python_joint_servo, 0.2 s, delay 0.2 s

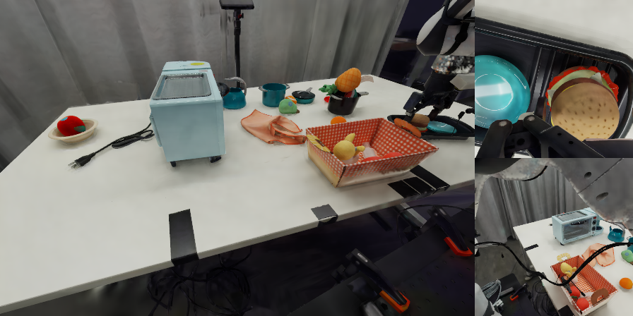R joints -32 32 -12 -110 11 141 -35, 446 -435 50, -1 1 -100, 28 96 1, 88. Camera 141 390 382, 73 -31 -61, -41 -91 -2
arm.servo_j([-0.566, 0.558, -0.216, -1.918, 0.196, 2.456, -0.612])
arm.gripper.move(0.088)

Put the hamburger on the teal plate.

arm.servo_j([-0.584, 0.579, -0.200, -1.896, 0.195, 2.466, -0.624])
